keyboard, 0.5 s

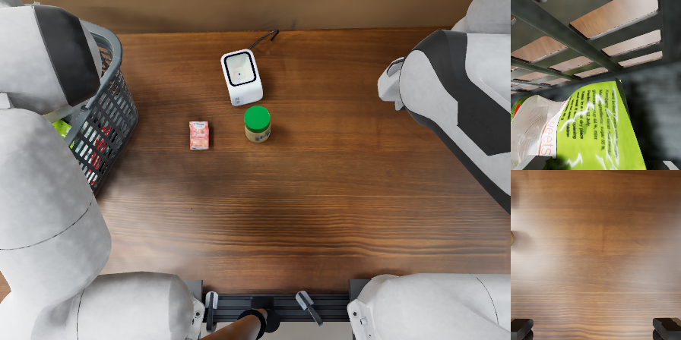R 283 563 310, -2 100 0, 100 2 -1, 78. L -525 832 398, -27 89 -37, 49 46 74, 58. Camera 902, -2 95 32, 100 2 0

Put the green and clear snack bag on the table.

-
